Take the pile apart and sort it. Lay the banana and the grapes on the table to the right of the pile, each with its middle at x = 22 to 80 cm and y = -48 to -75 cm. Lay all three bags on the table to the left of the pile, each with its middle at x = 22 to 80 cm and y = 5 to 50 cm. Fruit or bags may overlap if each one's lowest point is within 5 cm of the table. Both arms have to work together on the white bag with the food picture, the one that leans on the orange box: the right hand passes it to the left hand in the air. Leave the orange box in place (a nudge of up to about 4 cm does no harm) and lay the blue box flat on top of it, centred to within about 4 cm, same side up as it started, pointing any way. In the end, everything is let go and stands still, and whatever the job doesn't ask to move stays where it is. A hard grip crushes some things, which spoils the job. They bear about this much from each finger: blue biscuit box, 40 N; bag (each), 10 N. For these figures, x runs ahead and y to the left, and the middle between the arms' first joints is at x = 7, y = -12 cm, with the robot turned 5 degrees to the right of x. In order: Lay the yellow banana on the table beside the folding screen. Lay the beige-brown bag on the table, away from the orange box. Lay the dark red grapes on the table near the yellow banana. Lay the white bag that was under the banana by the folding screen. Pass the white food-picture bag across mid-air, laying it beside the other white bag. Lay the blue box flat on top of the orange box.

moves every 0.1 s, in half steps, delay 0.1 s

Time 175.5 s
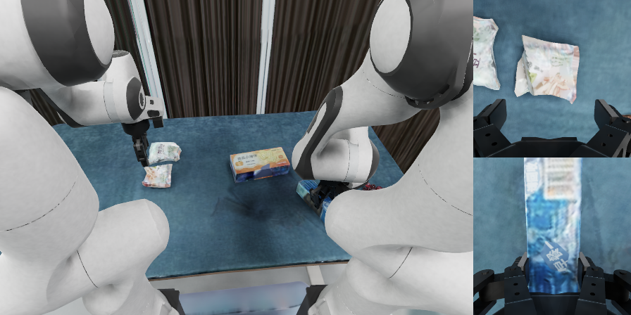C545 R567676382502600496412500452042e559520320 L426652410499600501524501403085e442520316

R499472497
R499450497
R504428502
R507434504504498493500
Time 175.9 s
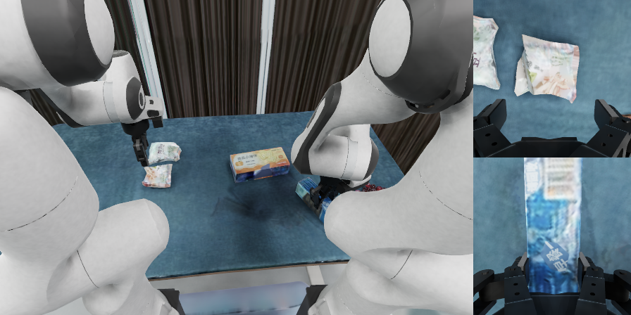C545 R566674381499600493412496453042e557520317 L426652410499600501524501403085e442520316

R510428503505498491500
R509434500505498491500
R508440498504498493500
R509444500506498494500
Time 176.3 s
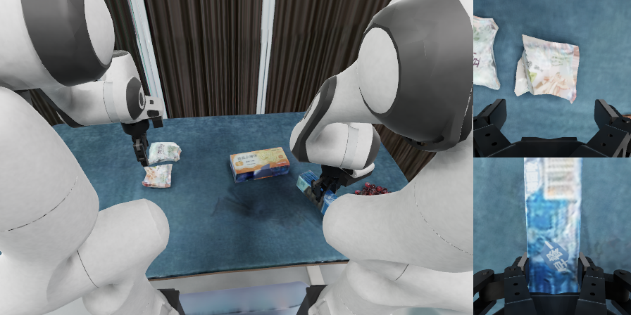C545 R566666381500600493412497452042e551520306 L426652410499600501524501403085e442520316

R507452499505500496500
R507462499
R505466498e466514450
R505468498e465514454
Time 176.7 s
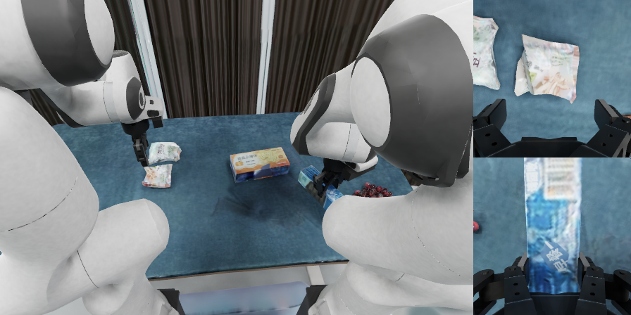C545 R566660382500600494412498452042e548521298 L426652410499600500524501403085e442520316

R507468499
R510468498503498495500
R510472498504498493500
R510478498504500493500
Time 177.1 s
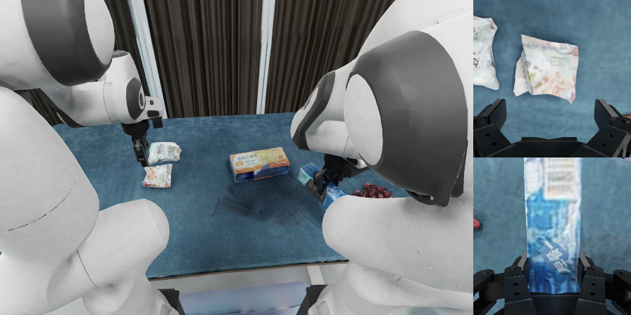C545 R566657382500600494413497452042e546522295 L426652410500600500524500403085e442520316

R510482498503500495500
R509486496501500494500
R509488496
R508490498
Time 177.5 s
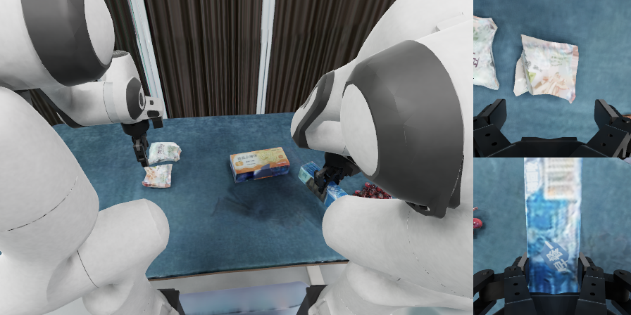C545 R566656382500600494413497452042e545522294 L426652410500600500524500403085e442520316

R510490498503500495500
R510490498503500495500
R510492498
R509496496
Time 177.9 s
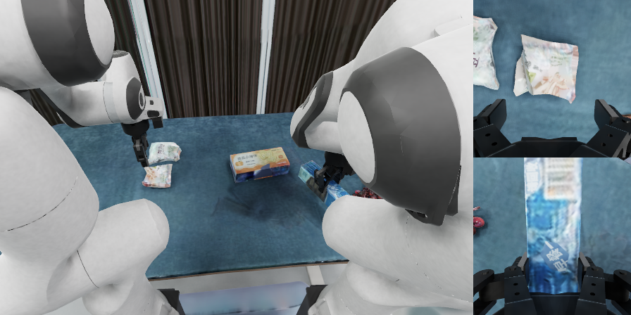C545 R566655382501600495413499451042e544523292 L426652410500600500524500403085e442520316

R507500495
R506504494
R503506495
R501506498
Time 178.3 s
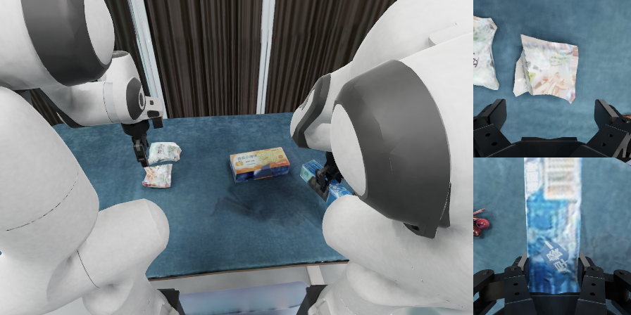C545 R567655381503600496413500451042e543523291 L426652410500600500524500403085e442520316

hold
R498502504
R498502504
R498502504
R498502504
R498502504
R498502504
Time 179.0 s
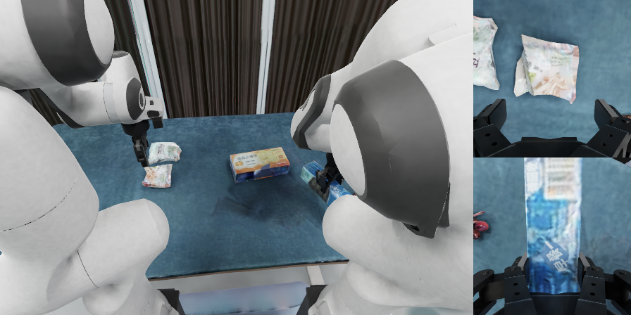C545 R567655381503600496412500452042e543523291 L426652410500600500524501403085e442520316

hold
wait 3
R487502511
R475500521
R455500542
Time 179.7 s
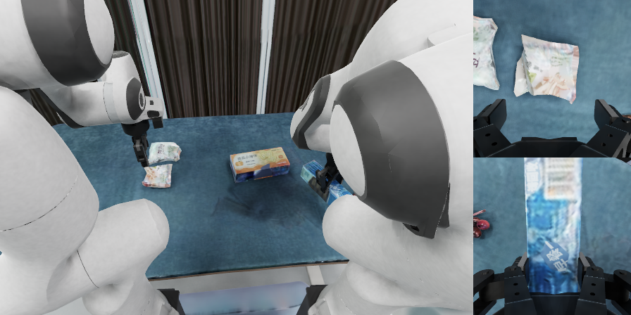C545 R567655381503600496413501451042e543523291 L426652410500600500524501403085e442520316

R436498561
R433500566
R427502572495504504500
R428504575495506504500
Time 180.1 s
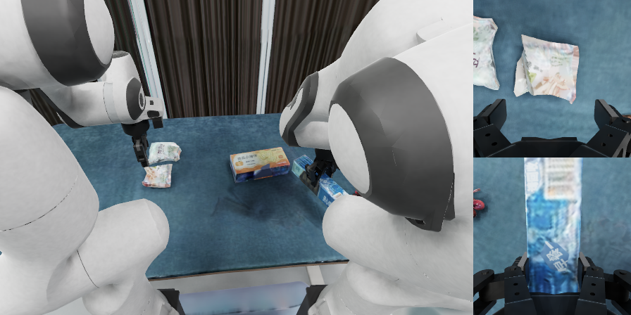C545 R560654387504600498414502450042e543523294 L426652410500600500524501403085e442520316

R431504579494506503500
R430502580495504502500
R427502581495504502500
R427502581496504503500
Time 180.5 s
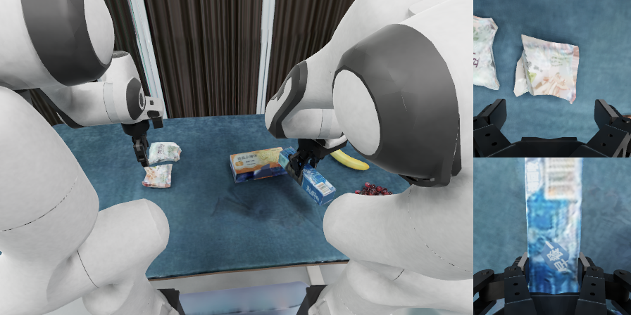C545 R548653398504600497413502450042e546521305 L426652410500600500525501403085e442520316

R426502583496504503500
R426502583495504504500
R428502584495504504500
R425502585495504504500
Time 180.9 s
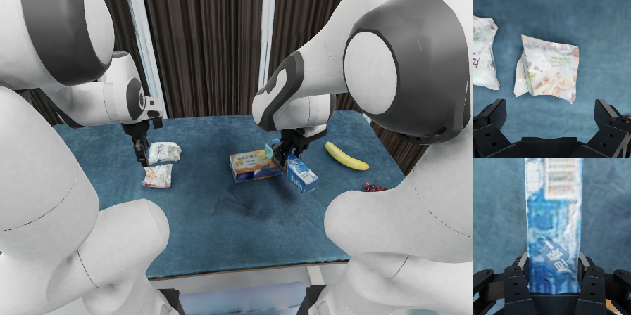C545 R539653407505600497414503450042e550520314 L426652410500600500524501403085e442520316

R425502585494506506500
R425502580494506506500
R429510578493506505500
R435516570493504505500
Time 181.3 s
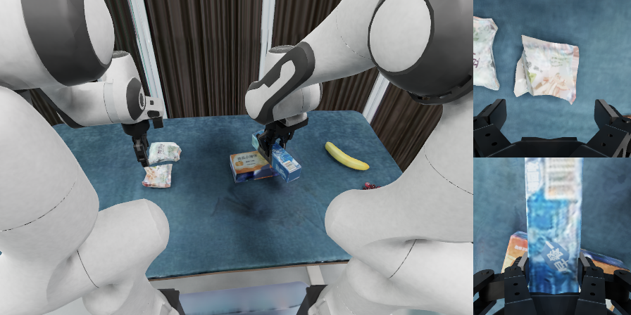C545 R529652418504600499413503450042e560522328 L426652410500600500524501403085e442520316

R442522562492504502500
R456524549493504501500
R475532534494506499500
R491536525495506497500
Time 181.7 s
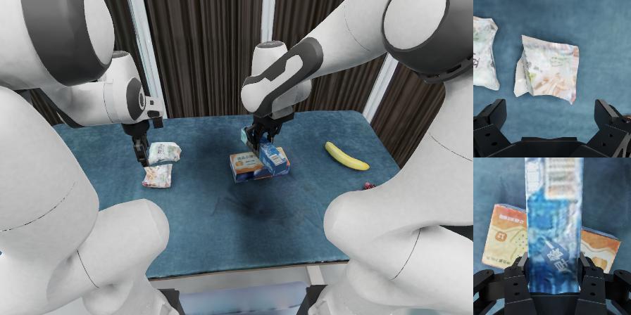C545 R520653425501600497413499450042e568526340 L426652410500600500524501403085e442520316

R502538517496504495500
R506536514498504495500
R504530514498504495500
R503528515500504496500
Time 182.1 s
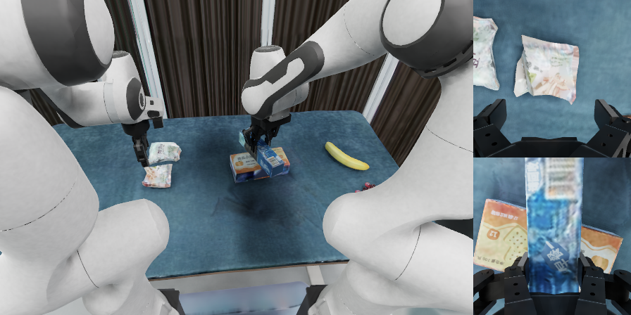C545 R519657426500600495413498450042e570528345 L426652410500600500524501403085e442520316

R503526515500504496500
R503528515500504496500
R503528515500504496500
R503524515
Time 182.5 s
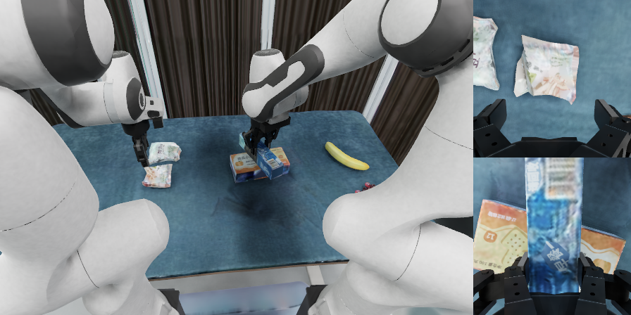C545 R519660426501600495413498450042e571529347 L426652410500600500524501403085e442520316

R502518517
R504514518502504496500
R504512518503504495500
R505510516503504495500
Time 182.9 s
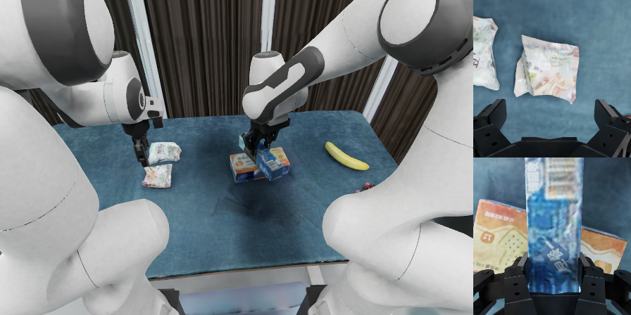C545 R518661426500600495413497450042e571530348 L426652410500600501524501403085e442520316

R506510514503504495500
R502510513
R502508510
R500506504
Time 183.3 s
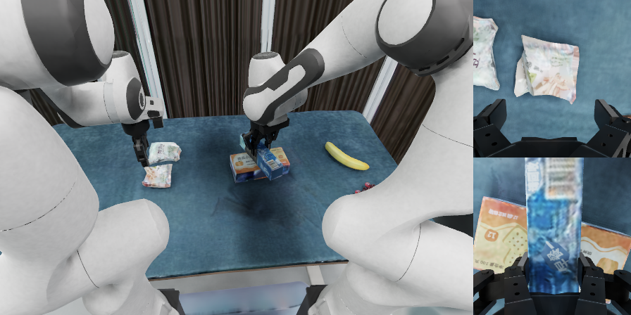C545 R519662427502600496412500452042e571531349 L426652410500600501524501403085e442520316

hold
hold
R503496499
R503496499
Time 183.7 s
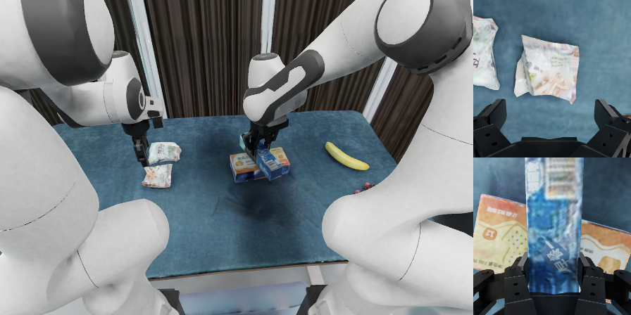C545 R519663428502600496412500452042e571532351 L426652410500600501525501403085e442520316

R503496499
R504496497
R502496496
R502496496
R502496496
R502496496498500499539
R502496496498500499539
R502496496498500499538
R501496498500500500526
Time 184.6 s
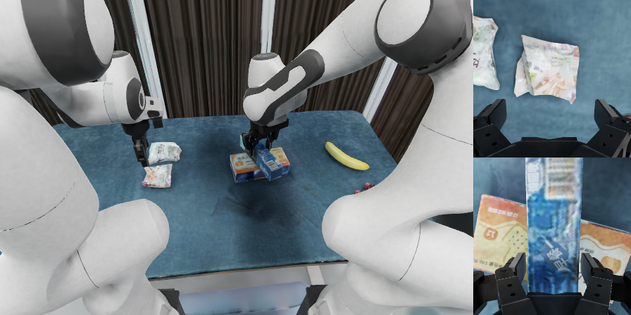C545 R519663428502600495412500452061e571532351 L426652410500600501525501403085e442520316

R501496498500500500514
hold
R502498496
R504498497
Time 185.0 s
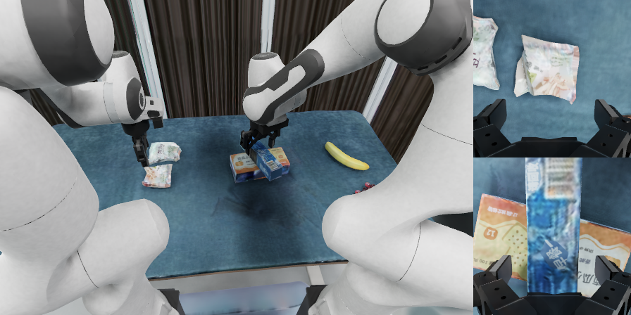C545 R519662428503600496412500452081e571532351 L426652410500600501525501403085e442520316

R504498497
R504498497
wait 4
R500502496
R502488496
R502472496
R501438498
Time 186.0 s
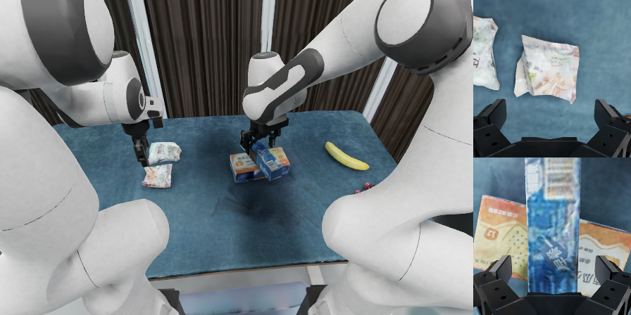C545 R519662428502600495412500453081e571531350 L426652410500600501525501403085e442520316

R503408499
R506384501
R509374505504494497500
R508392506505494496500
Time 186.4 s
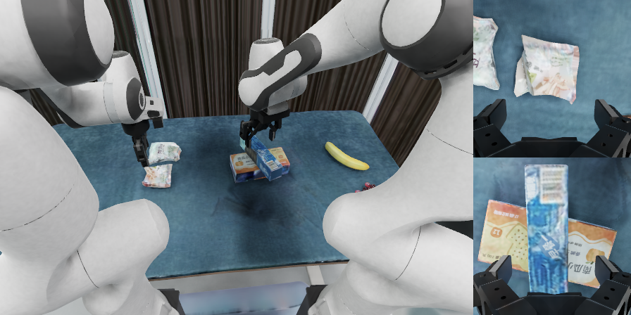C545 R518648427501600494411498454081e567526341 L426652410500600501525501403085e442520316

R507414508504494497500
R505448507
R502474508
R502490508
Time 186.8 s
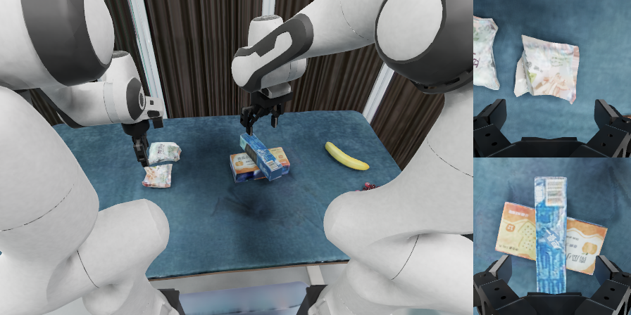C545 R519638427504600496412501453081e562523332 L426652410500600501525501403085e442520316

R502496510
R500498509
R499498511
R497498510
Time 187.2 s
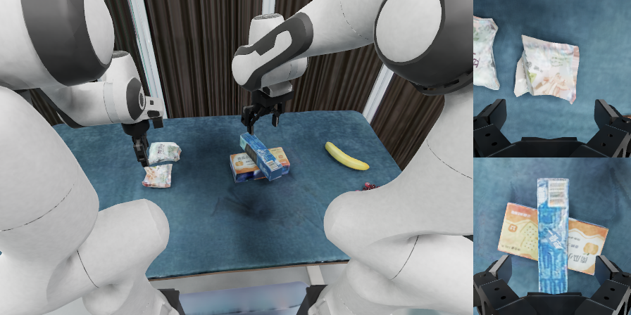C545 R520638427504600496412501452081e562522331 L426652410500600501525501403085e442520316

R494498508
R492498507
R493500505
R495502502
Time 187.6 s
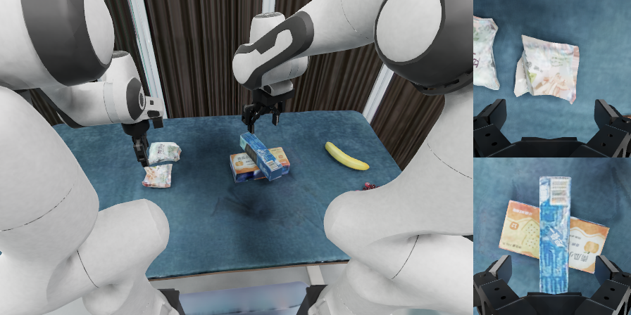C545 R519637428503600496413501451081e562522331 L426652410500600501525501403085e442520316

R497504501
R497504501
R497504501
R497504501
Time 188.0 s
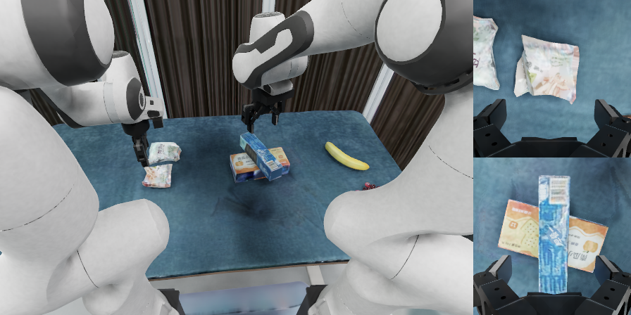C545 R519637428503600496413500451081e562523332 L426652410500600501525501403085e442520316

hold
hold
hold
hold
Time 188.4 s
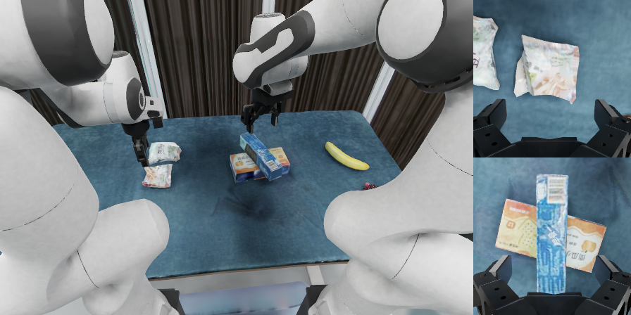C545 R519638428501600495413499451081e563523333 L426652410500600501525501403085e442520316

hold
hold
hold
hold
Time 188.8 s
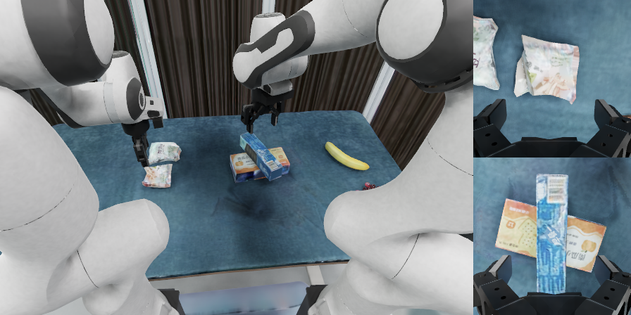C545 R519637428501600495413499451081e563523333 L426652410500600501525501403085e442520316

hold
hold
hold
hold
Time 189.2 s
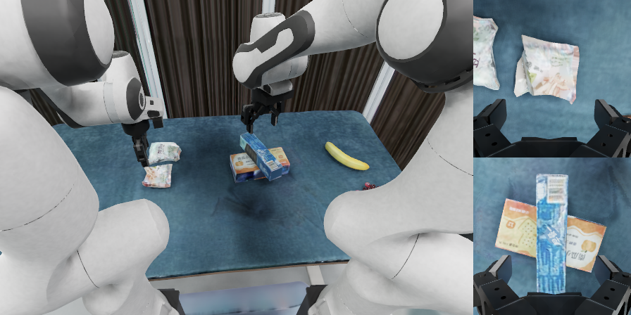C545 R519637428501600495413499451081e563523333 L426652410500600501525501403085e442520316

hold
hold
hold
hold
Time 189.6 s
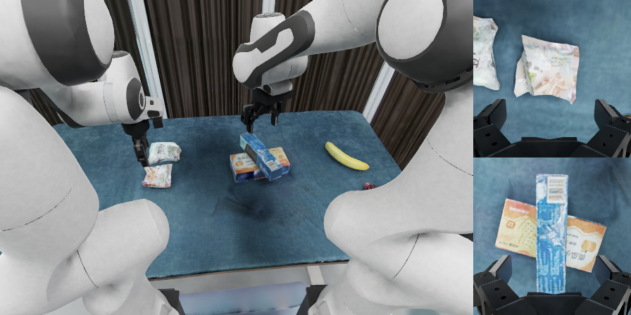C545 R519637428501600495413499451081e563523333 L426652410500600501525501403085e442520316

done
